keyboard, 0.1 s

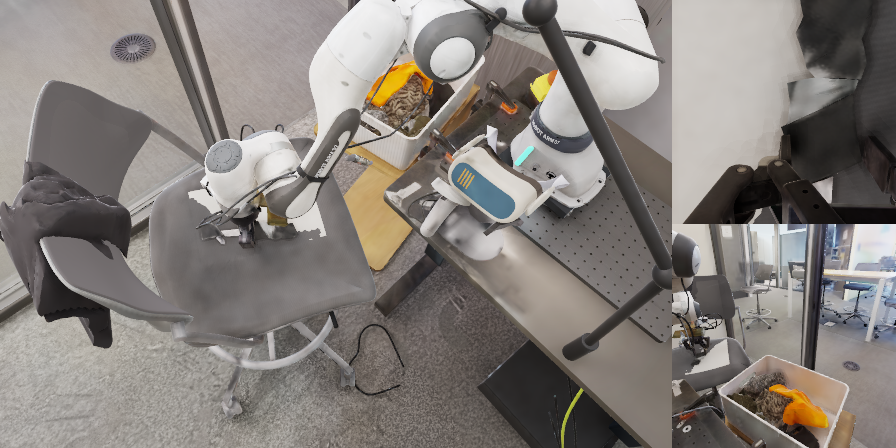R -203 1096 534, 0 100 4, 5 4 -100, 56. Camera 1218, 0 89 45, 100 0 0

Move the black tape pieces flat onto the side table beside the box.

> d1 r10 w1 x40
